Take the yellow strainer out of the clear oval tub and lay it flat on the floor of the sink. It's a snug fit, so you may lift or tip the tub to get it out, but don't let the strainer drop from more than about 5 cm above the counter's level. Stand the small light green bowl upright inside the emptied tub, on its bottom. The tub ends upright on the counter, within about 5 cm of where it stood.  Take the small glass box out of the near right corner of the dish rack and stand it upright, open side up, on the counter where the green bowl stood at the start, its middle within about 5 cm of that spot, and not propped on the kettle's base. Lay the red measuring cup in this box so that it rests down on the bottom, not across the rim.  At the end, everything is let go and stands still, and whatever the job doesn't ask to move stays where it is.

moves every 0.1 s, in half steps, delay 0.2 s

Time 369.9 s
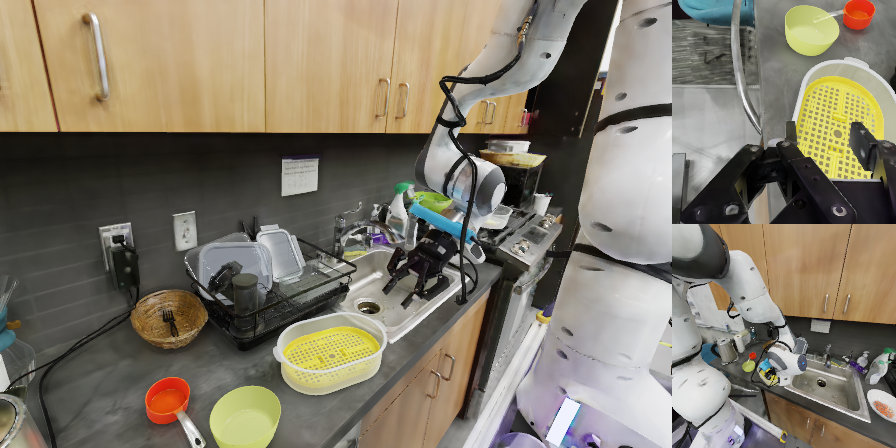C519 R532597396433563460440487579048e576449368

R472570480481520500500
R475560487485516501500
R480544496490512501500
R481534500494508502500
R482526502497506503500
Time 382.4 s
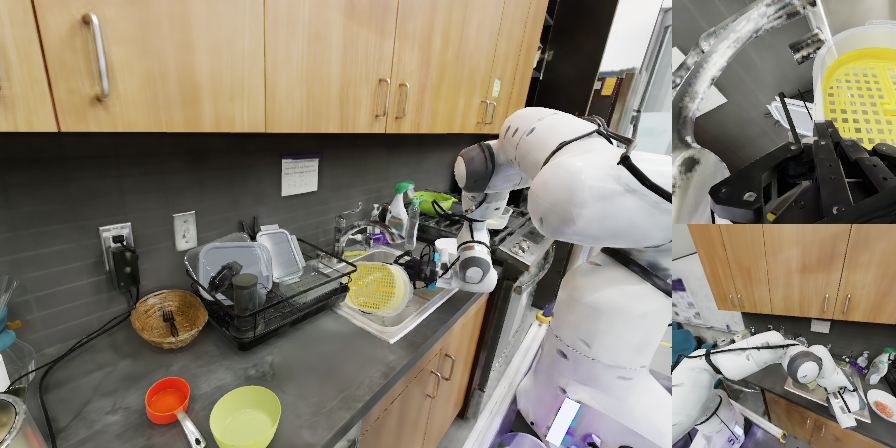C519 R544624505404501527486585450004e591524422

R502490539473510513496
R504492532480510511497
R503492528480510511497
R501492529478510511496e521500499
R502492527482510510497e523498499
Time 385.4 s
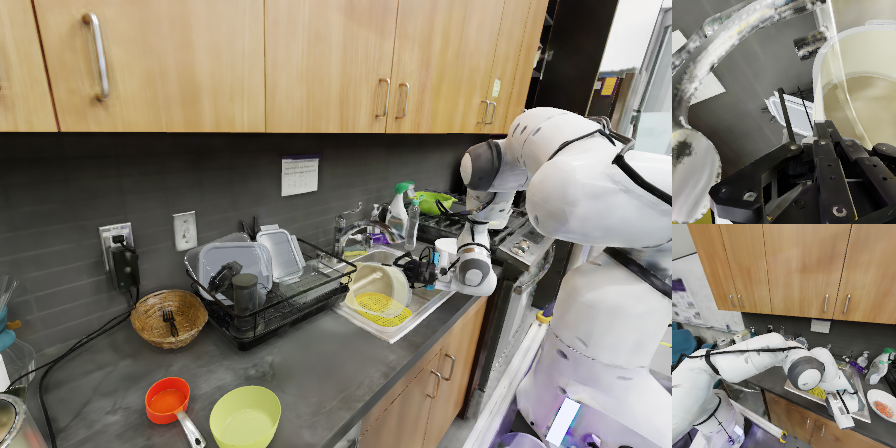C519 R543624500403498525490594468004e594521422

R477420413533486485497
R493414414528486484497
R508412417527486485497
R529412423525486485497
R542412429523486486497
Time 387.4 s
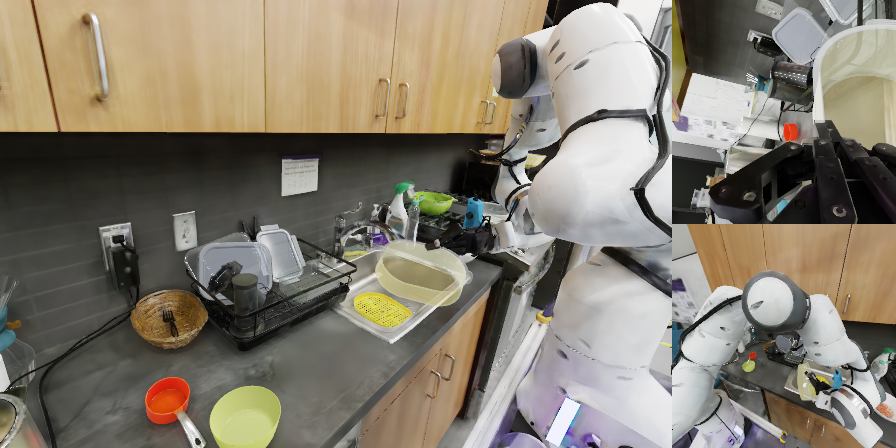C519 R564587450402517487512593534004e595475405

R476480409539488504497
R471486413539488502497
R461492414540488499497
R455494414540488499497
R451496415540488499497
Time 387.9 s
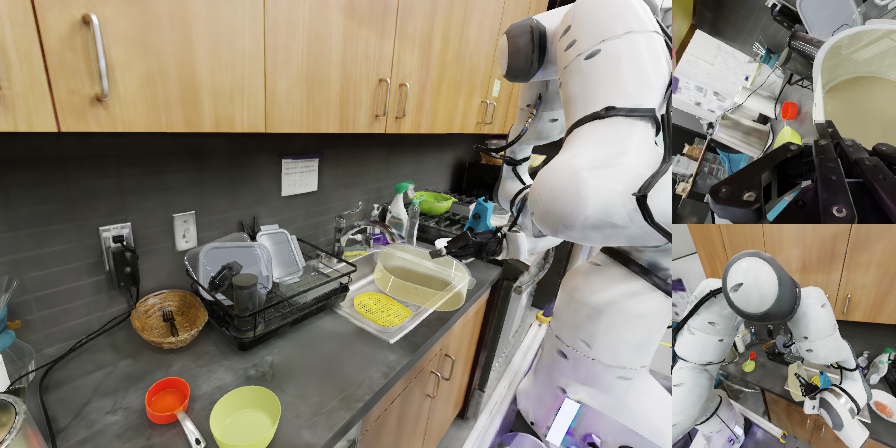C519 R561586434403518481505584553004e594469400

R445500417540488499497
R441502418540488499497
R440506421540488499497
R454500444530494501497
R452502451530496501497
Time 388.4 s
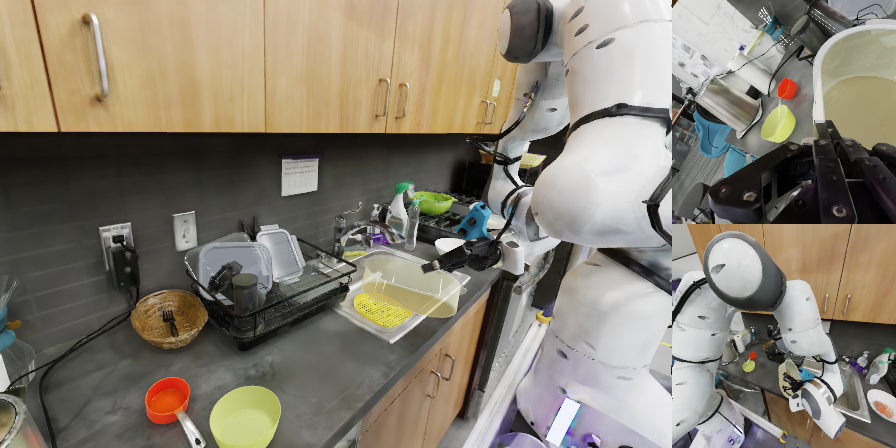C519 R551589418406523476499571571004e590463395

R449508454532496500497
R439514449536496501497
R449508462530498501497
R447514461530498501497
R446520463534496499497
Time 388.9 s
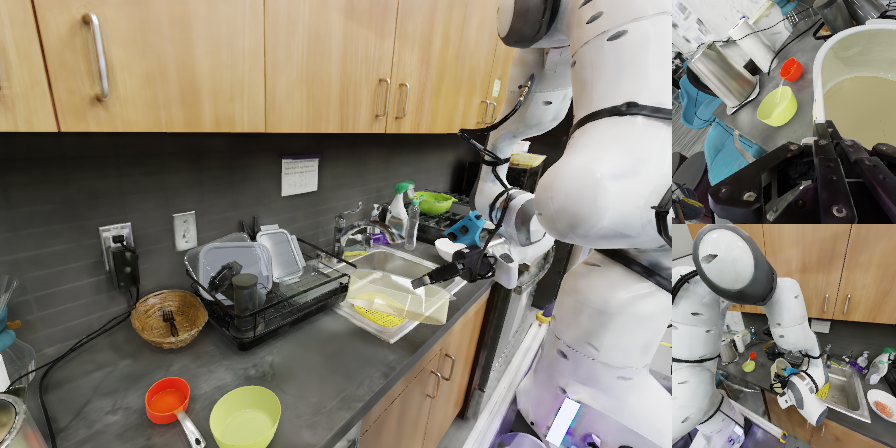C519 R543593406408528472493559581004e586460391

R440526459537496498497
R434532454539492498497
R434538452541490497497
R440534459537490496497
R441540463539488496497
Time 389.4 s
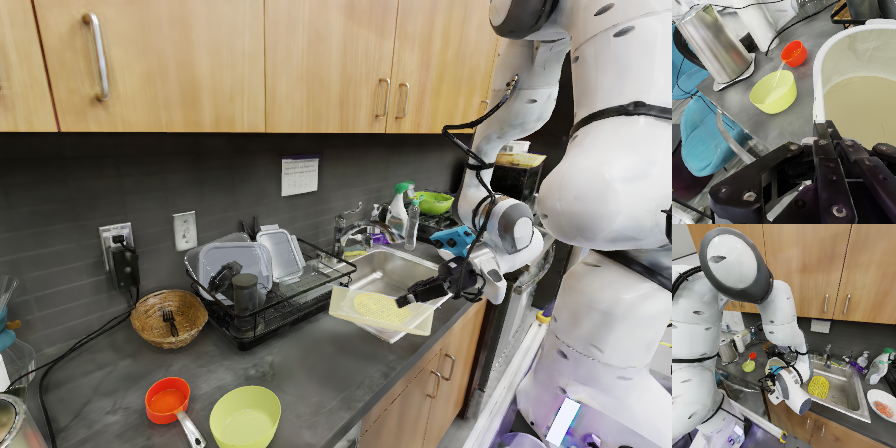C519 R533599397411536471487542590004e580459389

R442546466540486495497
R452542476535488497497
R452550476535486497497
R451562478537484496497
R458560482532488496497
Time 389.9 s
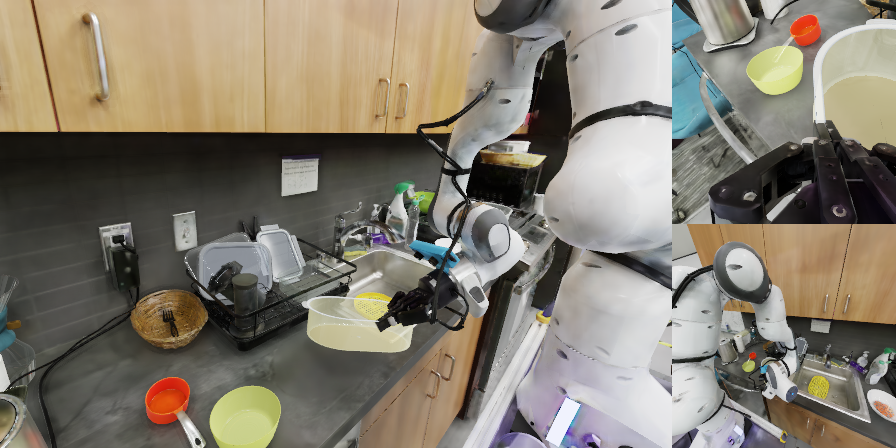C519 R523607389416545469477523595004e572459387

R463564485528488497496
R468564494525490498497
R471562501521492499497
R475558506518494498497
R477550508515496499497
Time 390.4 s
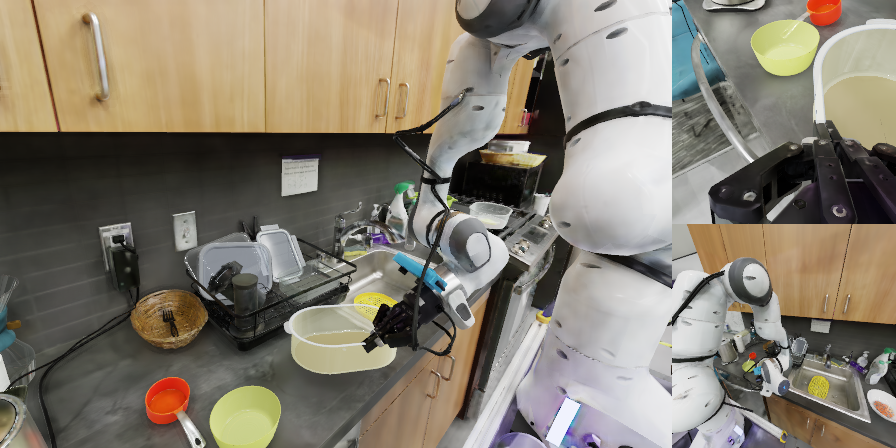C519 R517616383421553469468508594004e565463389

R482544510512498498497
R485538511508502499497
R487536513508502499497
R487534513506504500497
R489534512506502500497
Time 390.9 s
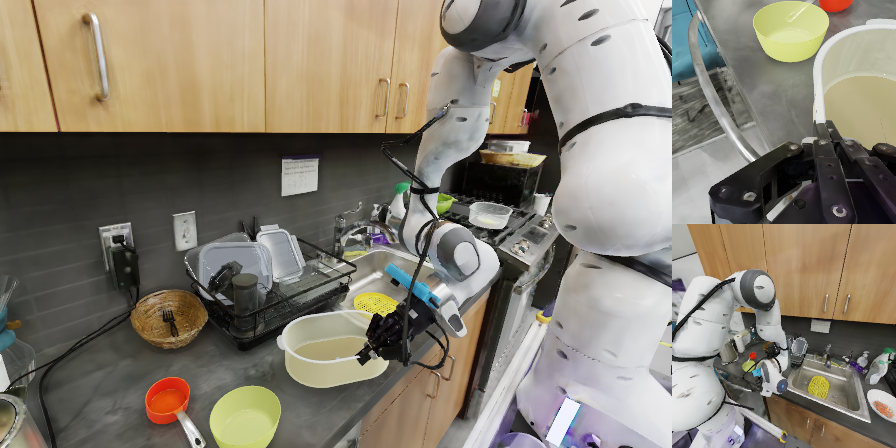C519 R515622382423555468464504593004e561467391

R489534512506502500497
R489530512506504500497
R489524512506504500497
R489520512504504501497
R491516511504504501497
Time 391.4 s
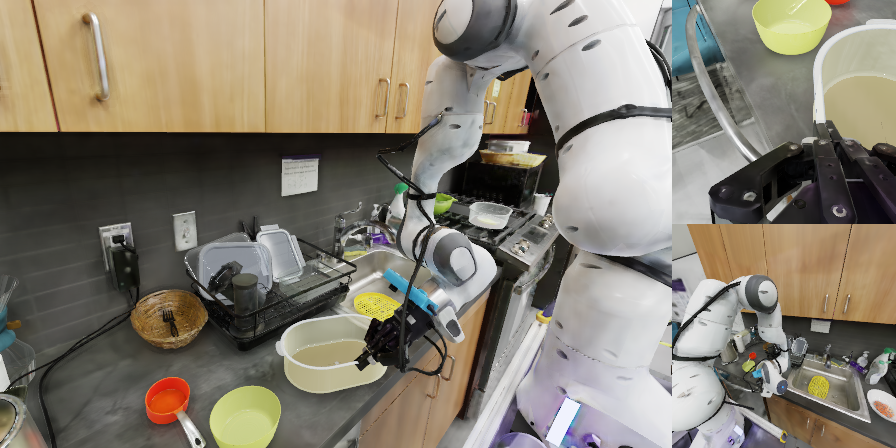C519 R515625382423556468463503593004e560469393

R492514513504504501497
R491514511504504501497
R492512509
R496508506
R499504504
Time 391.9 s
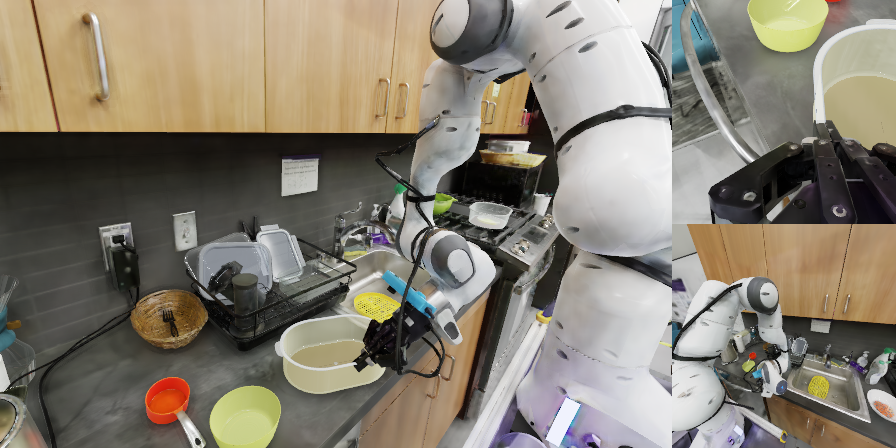C519 R514626383423556470464501593004e559471394

hold
hold
hold
hold
hold
hold
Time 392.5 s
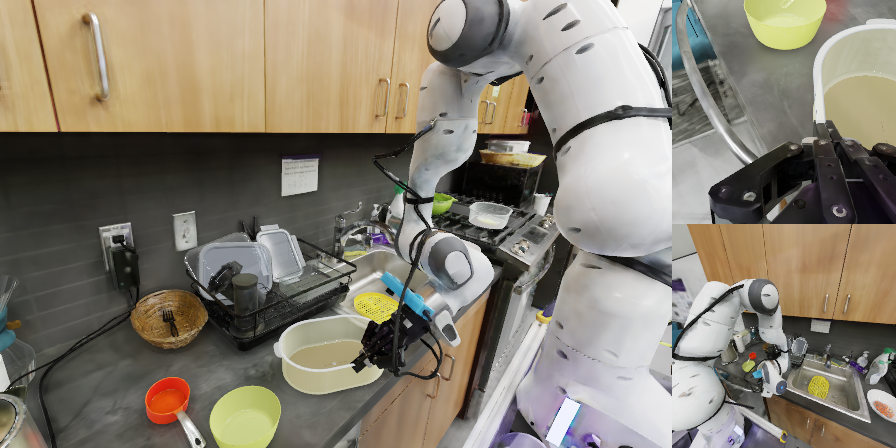C519 R514627384423556470464500593004e558471394

hold
hold
hold
R499498498501500502528
R499500496501500502528
R499502496500500500526
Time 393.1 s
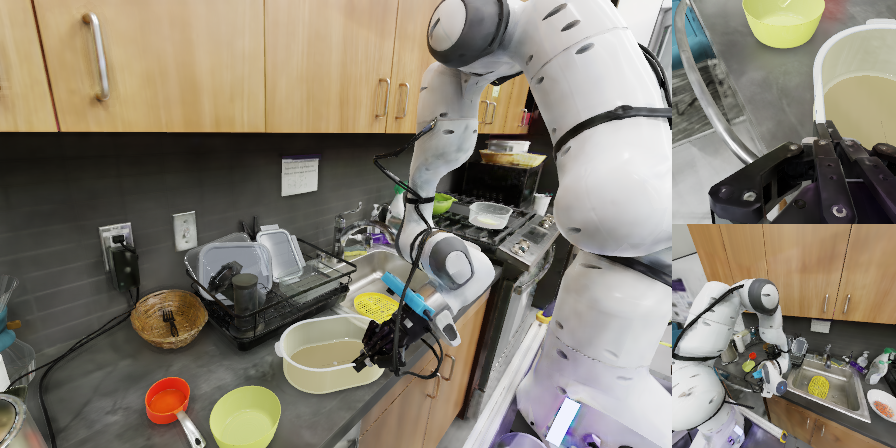C519 R514627384423556471465500594005e558471394

R499504498500500500516
R504480499500500500507
R509454501
R494424496505492490500
R479396488509484482500
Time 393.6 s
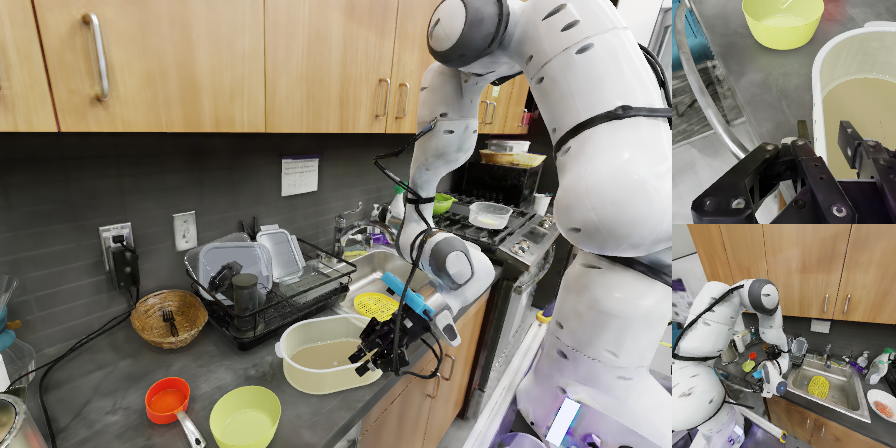C519 R514627384422556471465500594031e558469392

R452400476513474470500
R432412466517468461500
R447438467513474468500
R446456465515476468500
R449474473516476465500
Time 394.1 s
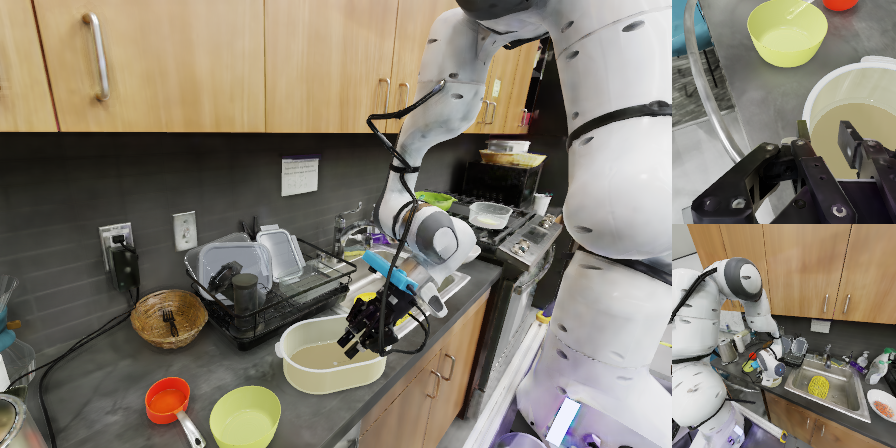C519 R504614382434568466454499589031e559458377

R463486485513480470500
R445488487515478470500
R435490488518476467500
R445492493516482472500
R431492489518480471506
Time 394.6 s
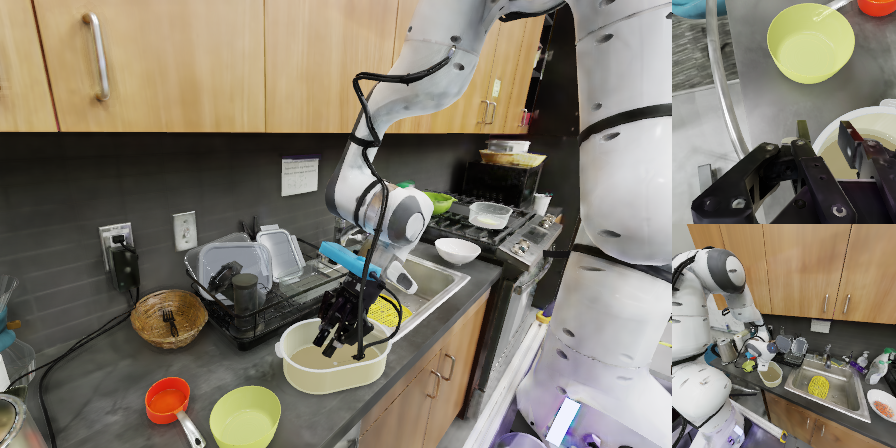C519 R495612376453580463441503581031e556454365

R426494487519478468506
R437498494516482473505
R425502491518482473500
R421508490520480470500
R432510499517482475500
